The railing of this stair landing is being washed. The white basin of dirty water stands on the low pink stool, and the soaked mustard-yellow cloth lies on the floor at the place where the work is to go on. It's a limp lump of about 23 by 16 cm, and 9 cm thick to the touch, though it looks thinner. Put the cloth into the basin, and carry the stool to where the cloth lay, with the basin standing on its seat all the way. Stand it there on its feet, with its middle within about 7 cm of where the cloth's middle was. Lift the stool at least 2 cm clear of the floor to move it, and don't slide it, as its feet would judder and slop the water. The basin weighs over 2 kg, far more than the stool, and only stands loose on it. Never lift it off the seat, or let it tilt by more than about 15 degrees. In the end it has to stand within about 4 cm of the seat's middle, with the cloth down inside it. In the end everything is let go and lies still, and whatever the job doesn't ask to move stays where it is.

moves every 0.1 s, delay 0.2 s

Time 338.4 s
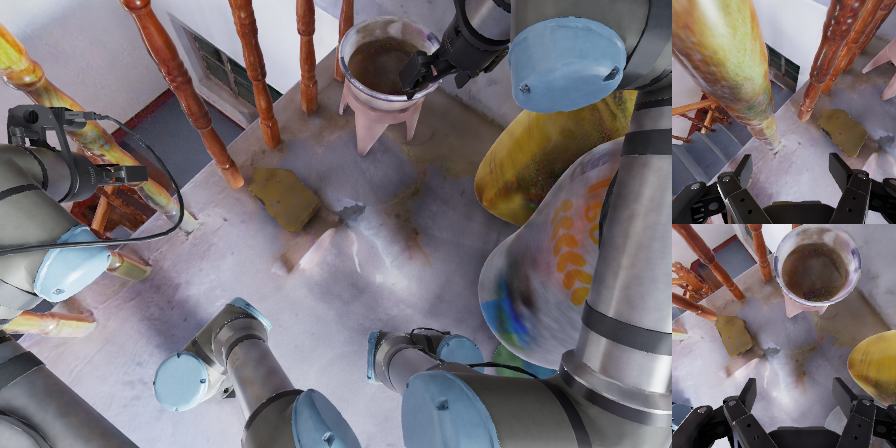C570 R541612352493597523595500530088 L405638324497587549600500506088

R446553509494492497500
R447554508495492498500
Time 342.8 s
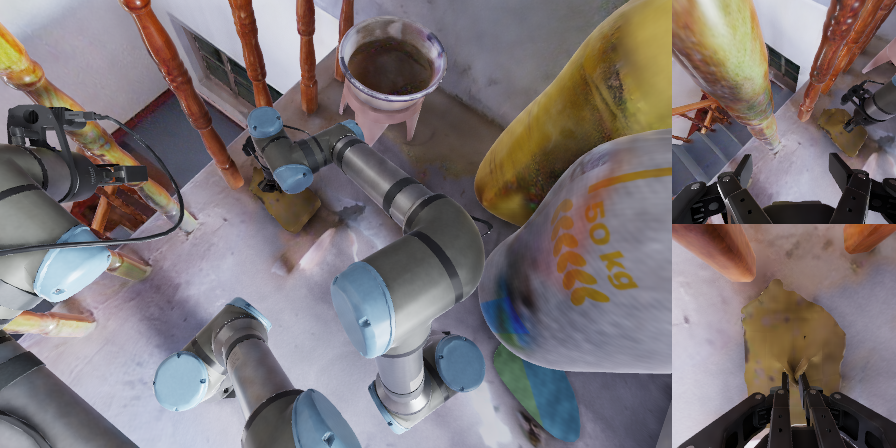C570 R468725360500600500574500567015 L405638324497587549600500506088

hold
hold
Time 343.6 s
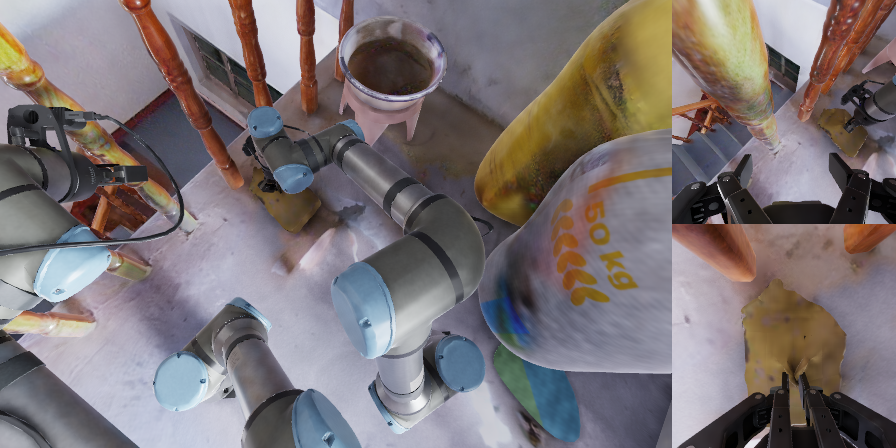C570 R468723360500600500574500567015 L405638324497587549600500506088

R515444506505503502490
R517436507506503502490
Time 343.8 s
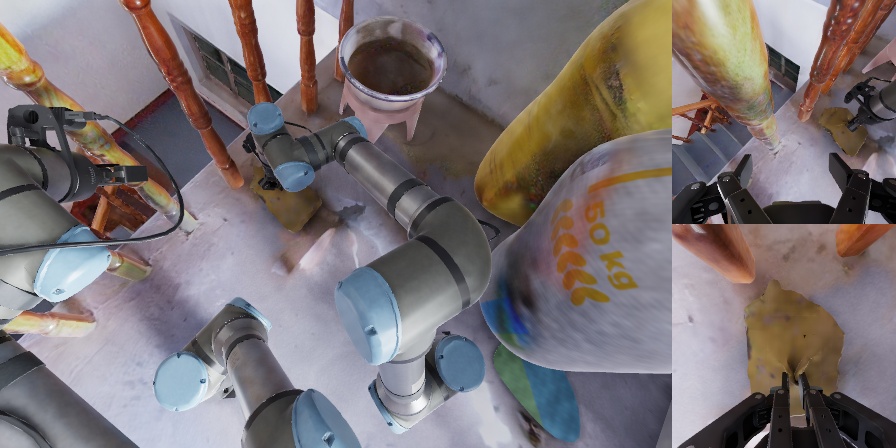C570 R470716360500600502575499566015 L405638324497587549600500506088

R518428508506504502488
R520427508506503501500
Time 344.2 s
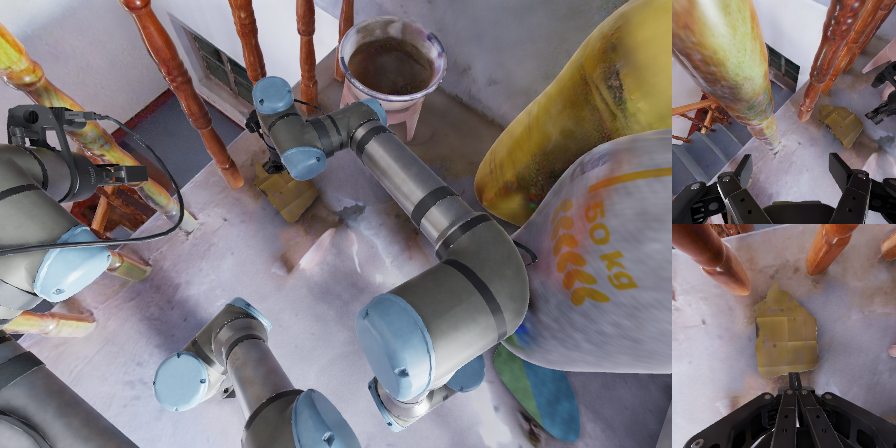C570 R477693363498600509578496563000 L405638324497587549600500506088

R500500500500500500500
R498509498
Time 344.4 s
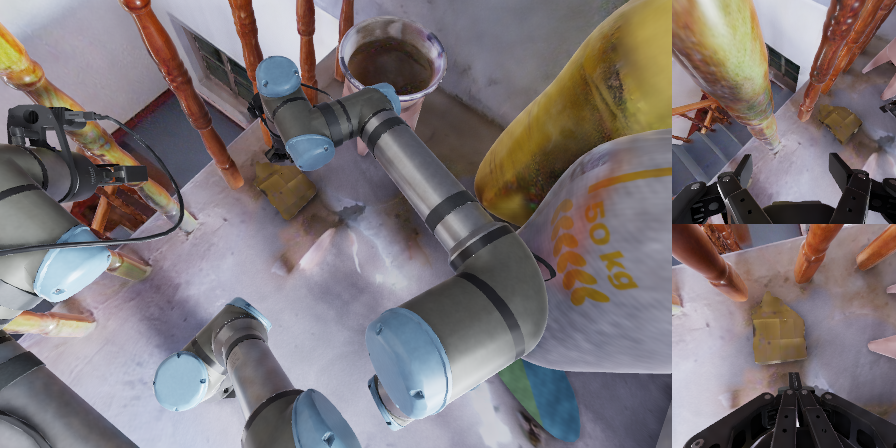C570 R479683364497599512579495561000 L405638324497587549600500506088

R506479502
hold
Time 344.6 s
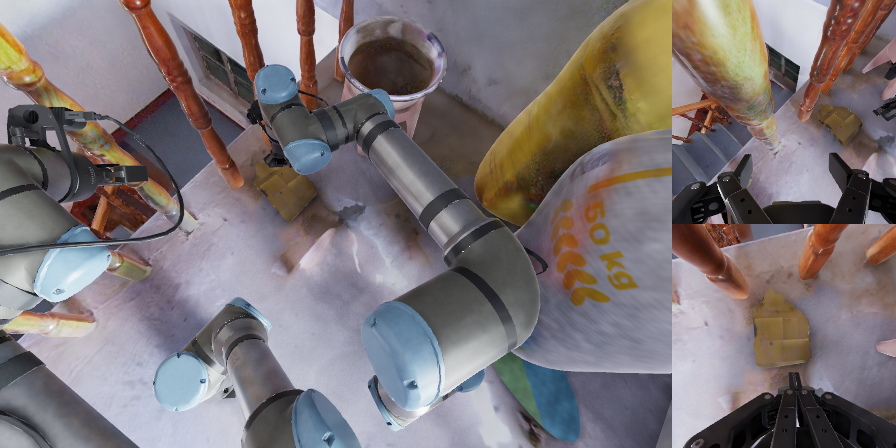C570 R478686363498599511578495562000 L405638324497587549600500506088

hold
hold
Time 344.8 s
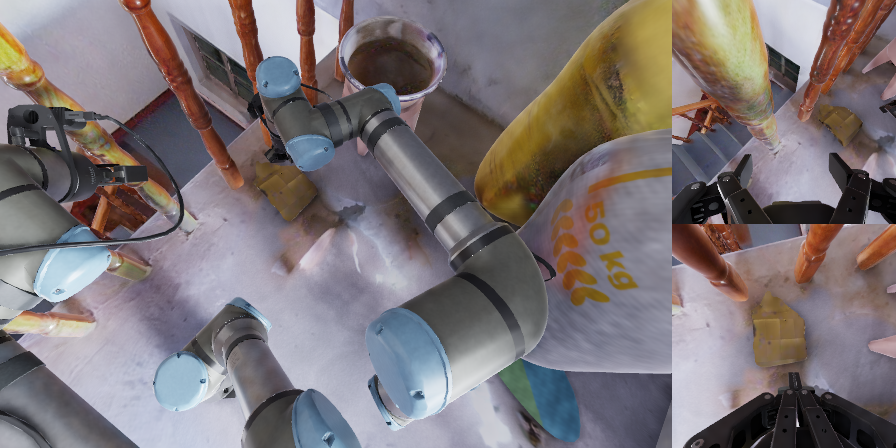C570 R478686363498599511578495562000 L405638324497587549600500506088

R498510501500499500540
R496522502499499501540
R493535502498498501540
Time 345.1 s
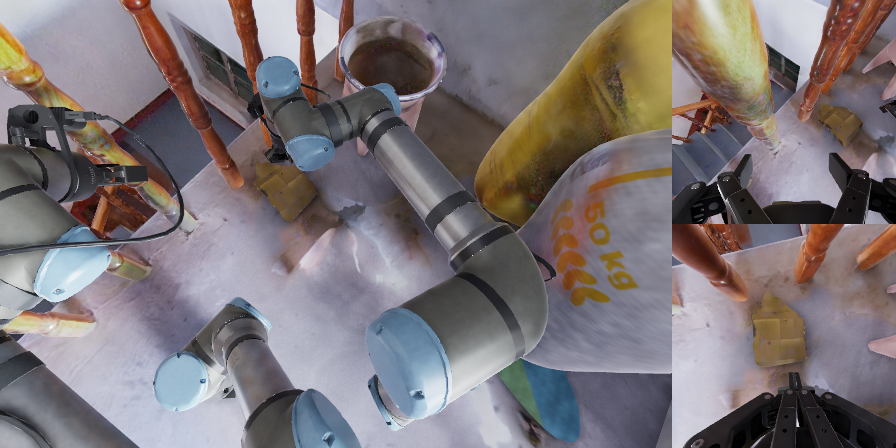C570 R478687363497599511578495562002 L405638324497587549600500506088

R491539502498498502540
R491542503499498501528
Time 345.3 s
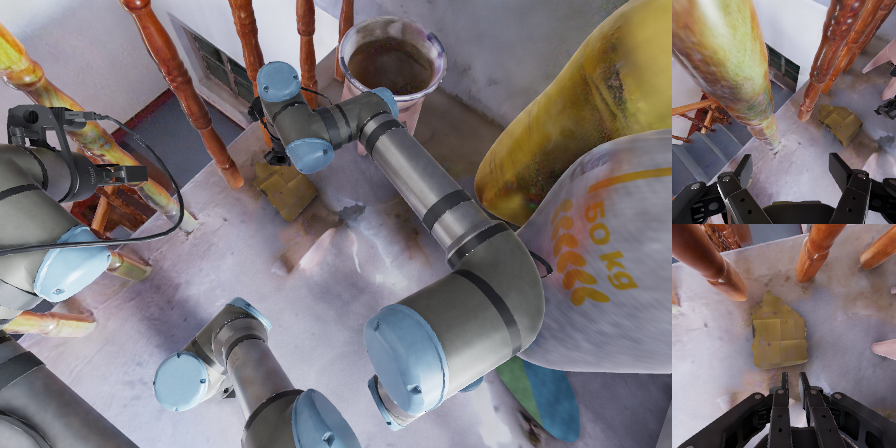C570 R477692364497599510578496563029 L405638324497587549600500506088

R491543502499498502514
R492543502
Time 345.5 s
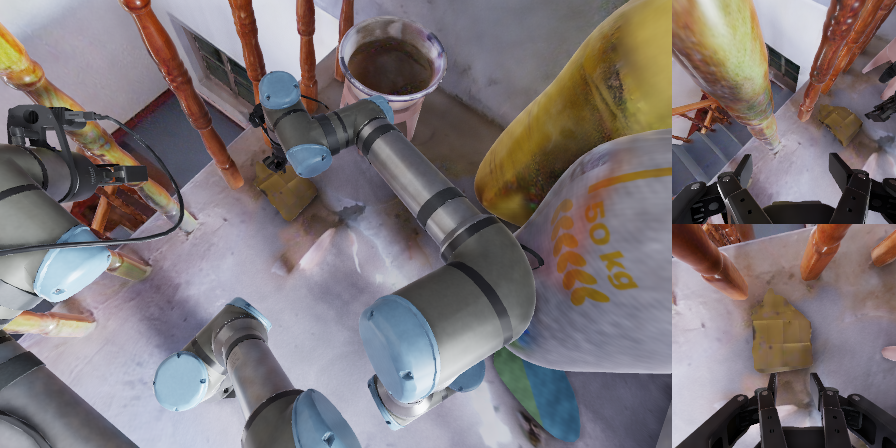C570 R476700364496599509577497564055 L405638324497587549600500506088

R492542502498498501500
R494538502
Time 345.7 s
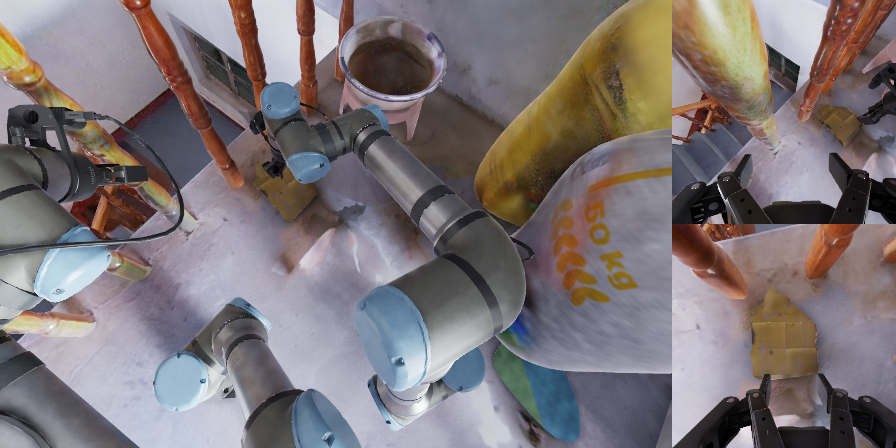C570 R474708365494599509576499565056 L405638324497587549600500506088

R495535501
R497528501
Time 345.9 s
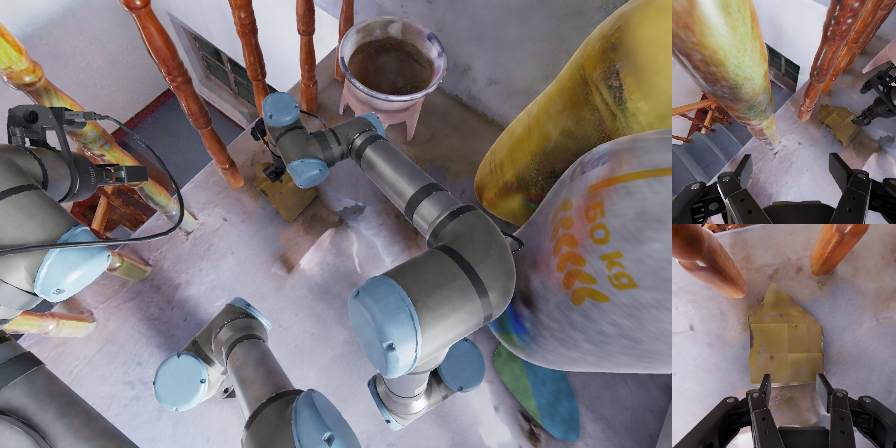C570 R473715366494600508575499566057 L405638324497587549600500506088

R498524501
R498517501
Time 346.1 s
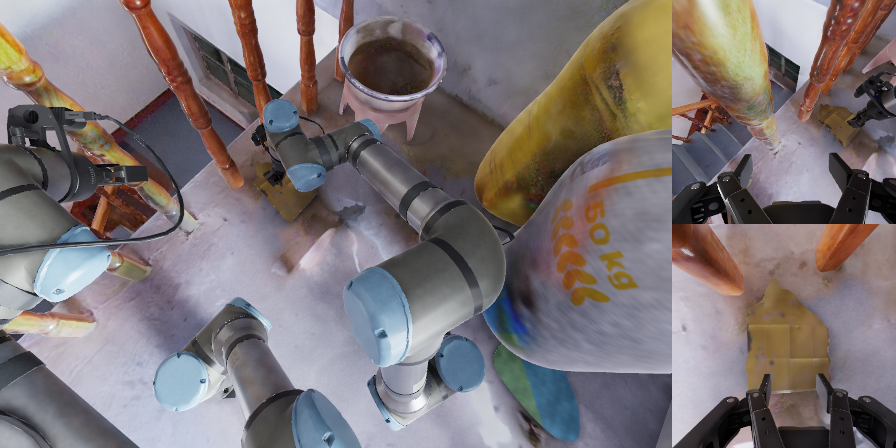C570 R473721366494600508575499566057 L405638324497587549600500506088

R499513500
R499507499499500500460
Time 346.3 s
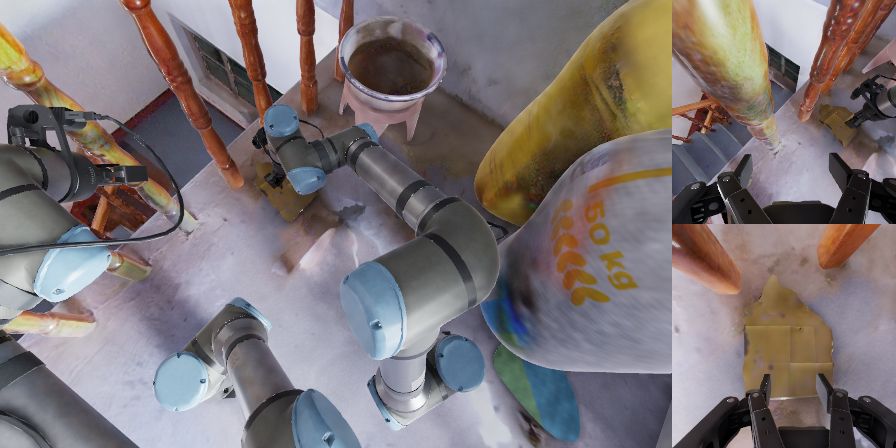C570 R472724366494600508575499566057 L405638324497587549600500506088

R499504498499500500460
R499503498499500500460
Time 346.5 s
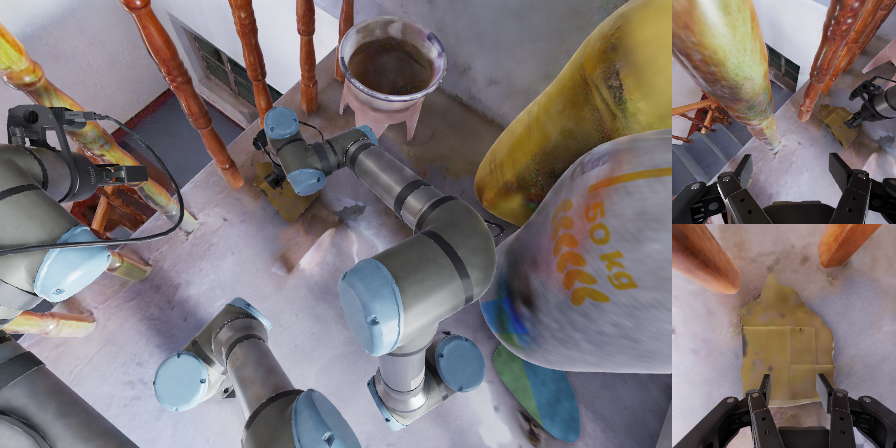C570 R472725366494600508575499566055 L405638324497587549600500506088

R500502499500500500463
R501500498500500500479
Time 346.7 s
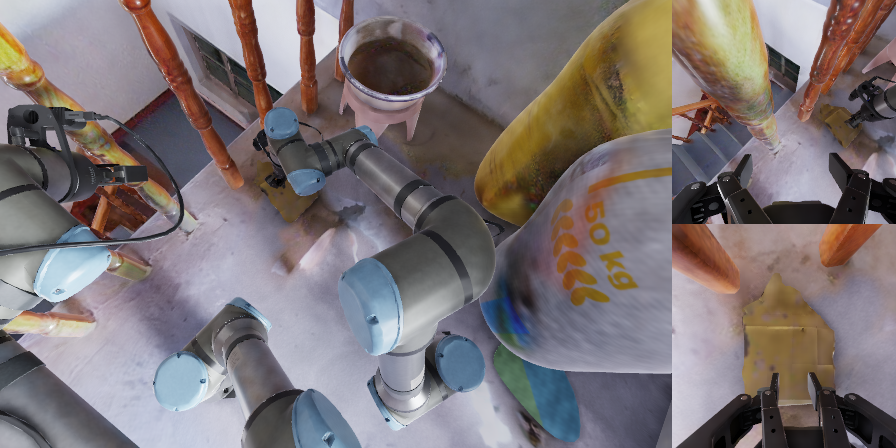C570 R472725366494600508575500566021 L405638324497587549600500506088

R501501499500500500484
R500499499499500500484
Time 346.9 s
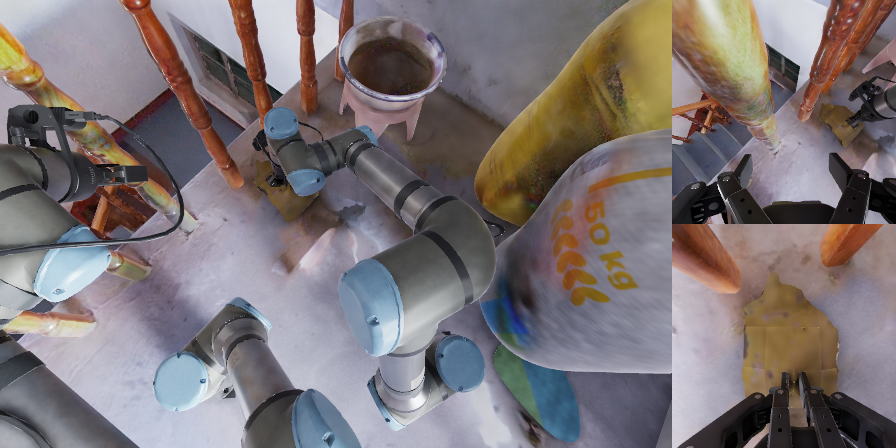C570 R472725366494600508575500566016 L405638324497587549600500506088

R500500499499500500485
hold
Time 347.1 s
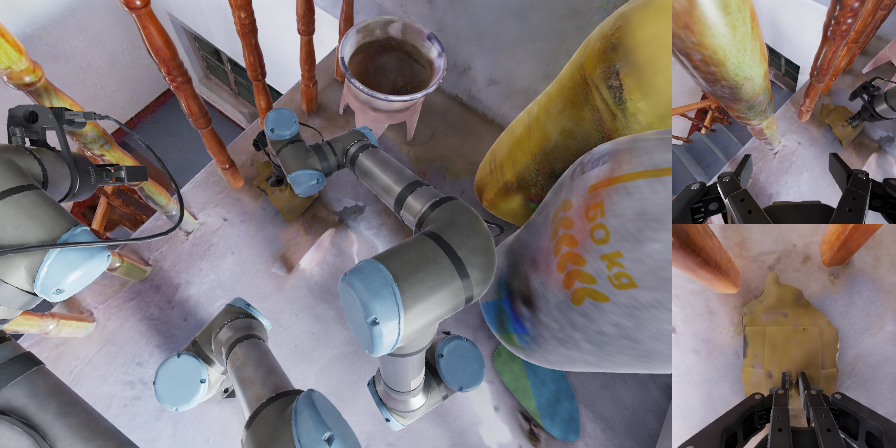C570 R472725366494600508575500566016 L405638324497587549600500506088

hold
hold
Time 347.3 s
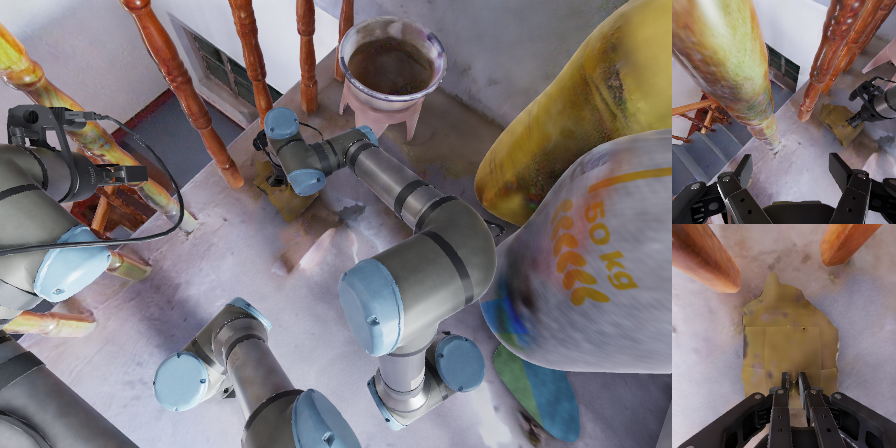C570 R472725366494600507575500566016 L405638324497587549600500506088

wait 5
R501495500
R502490500
R504480501501501500490
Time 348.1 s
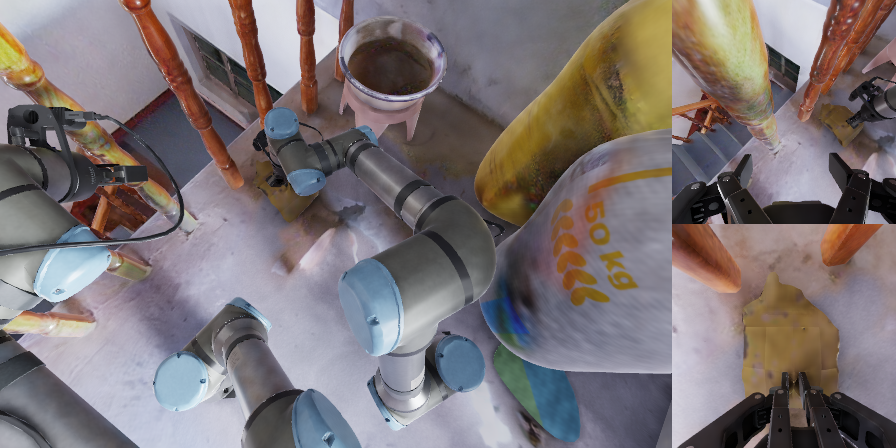C570 R472725366494600507575500566016 L405638324497587549600500506088

R505473503503501500490
R507463505503502500490
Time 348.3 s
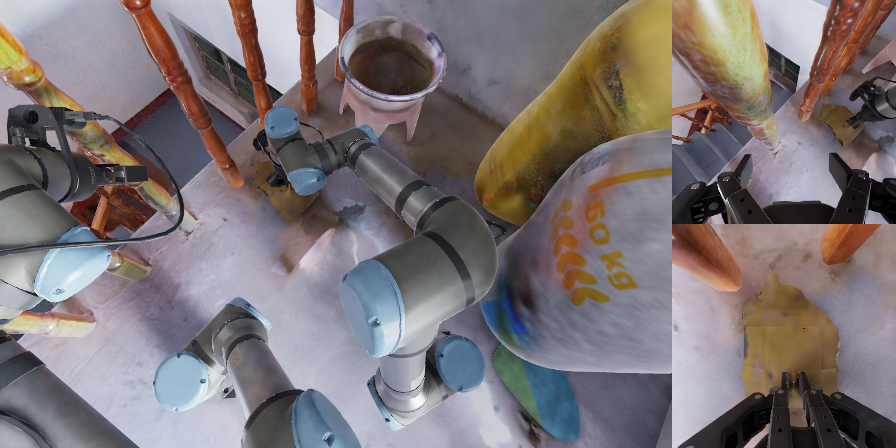C570 R473723365494600506575500566016 L405638324497587549600500506088

R508457505503502500490
R510447506503502501490
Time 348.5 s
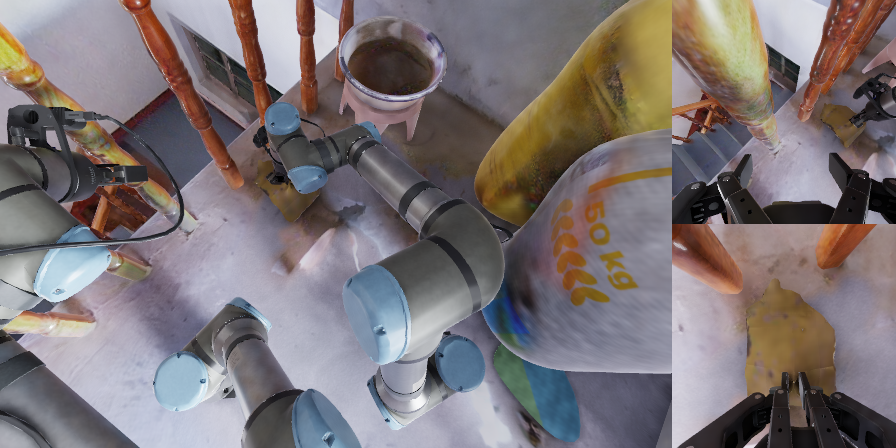C570 R474717366494599508576499565015 L405638324497587549600500506088

R511442505504502501490
R512435506504502501490
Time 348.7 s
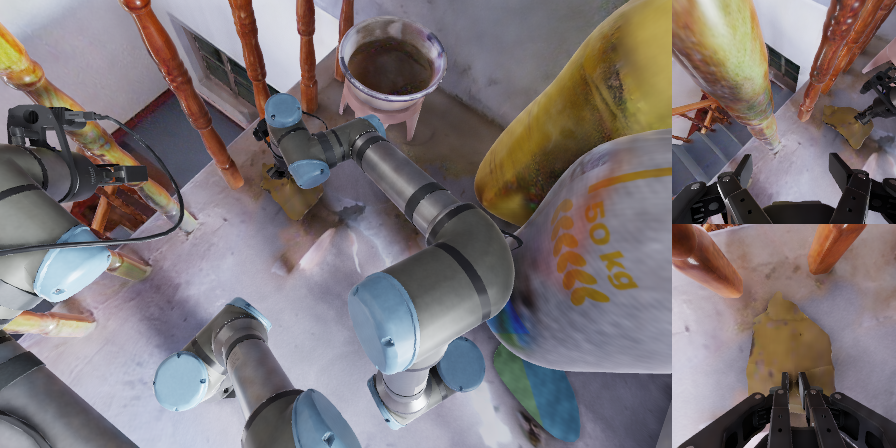C570 R475709366494599510577498564015 L405638324497587549600500506088

R513432506505503500490
R514429507505503500490
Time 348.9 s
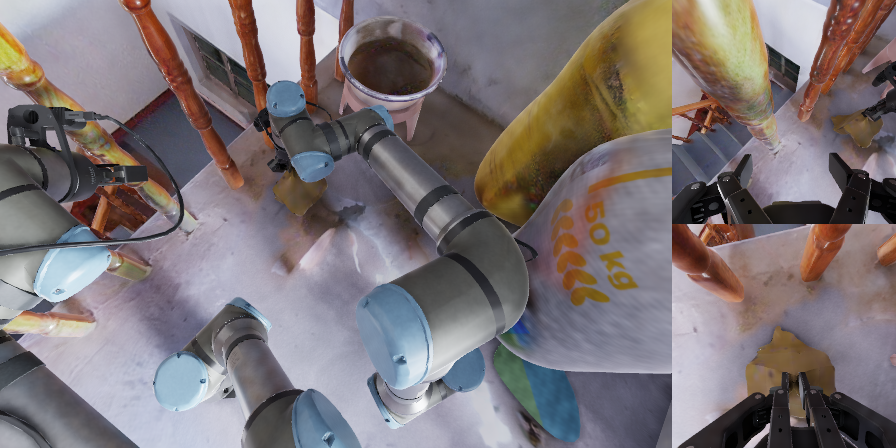C570 R478698367494599512577497563015 L405638324497587549600500506088

R514429506505503500490
R513429506504502500490
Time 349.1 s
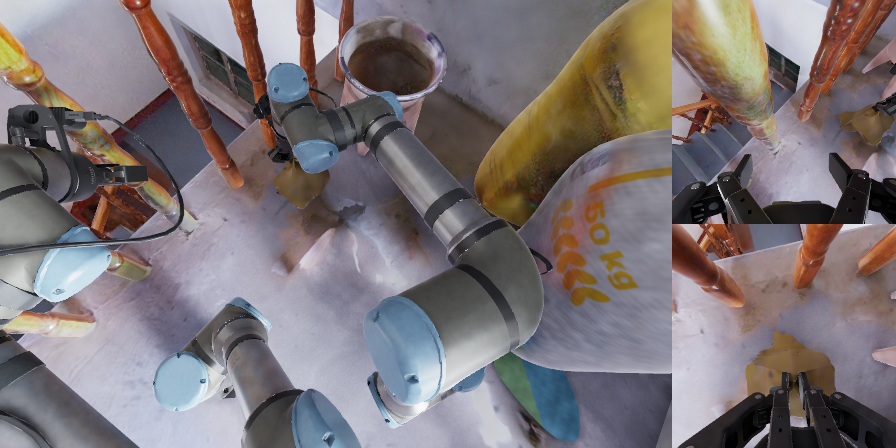C570 R480686368494599515579496562015 L405638324497587549600500506088

R514430506504502500490
R514429506504503501490
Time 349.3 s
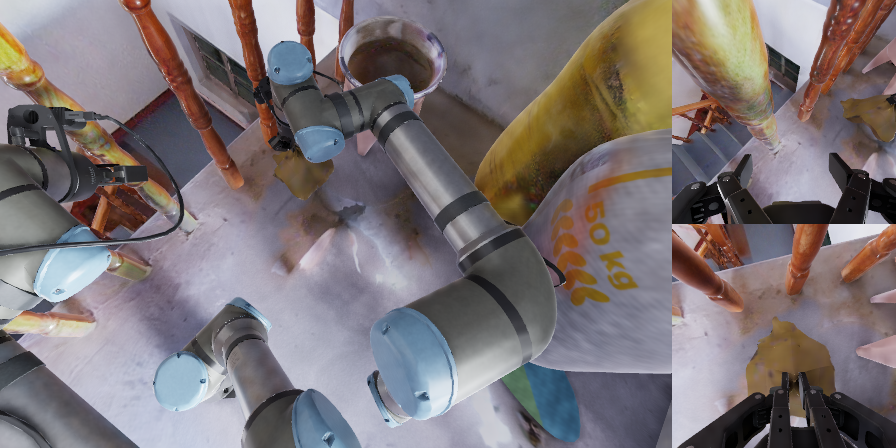C570 R482673369494598517579494560015 L405638324497587549600500506088

R514429506505503501490
R514429506505503501490
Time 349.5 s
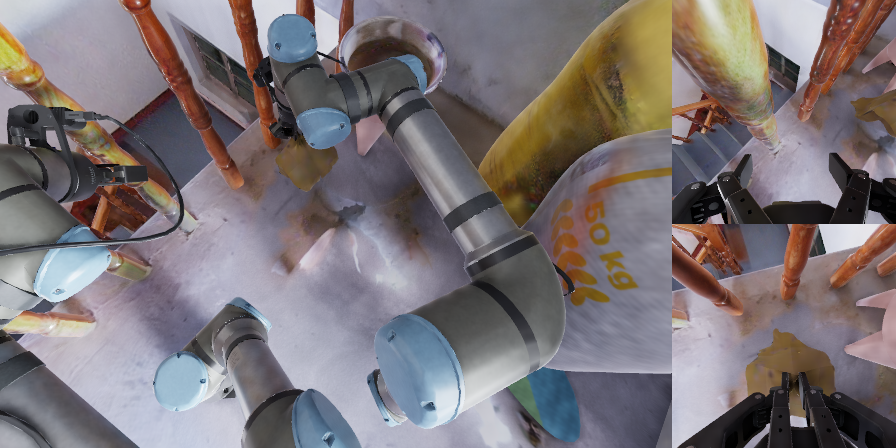C570 R485661370494598519580493559015 L405638324497587549600500506088

R515430507505502500490
R519431510505503500490
